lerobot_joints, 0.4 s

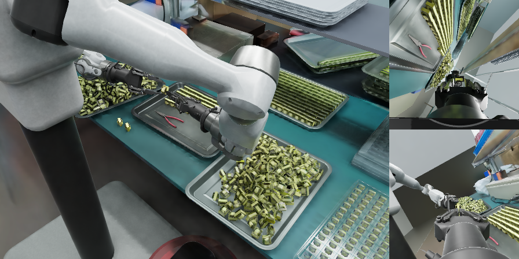R joints -6 37 -86 72 99 33 -71, 356 -69 160, 1 100 4, 89 1 -45, 6. L joints 33 -39 50 -93 -146 28 23, 354 -34 163, 31 -95 -6, 45 9 89, 37. Camera -222 -745 764, 55 53 -65, 69 -72 0
{"right_j1.pos": -6.3, "right_j2.pos": 36.9, "right_j3.pos": -85.9, "right_j4.pos": 72.4, "right_j5.pos": 98.8, "right_j6.pos": 32.8, "right_j7.pos": -71.5, "right_grip.pos": 7, "left_j1.pos": 33.0, "left_j2.pos": -39.0, "left_j3.pos": 50.4, "left_j4.pos": -92.6, "left_j5.pos": -146.1, "left_j6.pos": 27.9, "left_j7.pos": 23.4, "left_grip.pos": 42}

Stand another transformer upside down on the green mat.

{"right_j1.pos": -7.5, "right_j2.pos": 36.5, "right_j3.pos": -84.2, "right_j4.pos": 72.3, "right_j5.pos": 98.4, "right_j6.pos": 32.5, "right_j7.pos": -71.4, "right_grip.pos": 0, "left_j1.pos": 32.6, "left_j2.pos": -40.4, "left_j3.pos": 50.4, "left_j4.pos": -92.5, "left_j5.pos": -146.2, "left_j6.pos": 27.0, "left_j7.pos": 22.5, "left_grip.pos": 22}
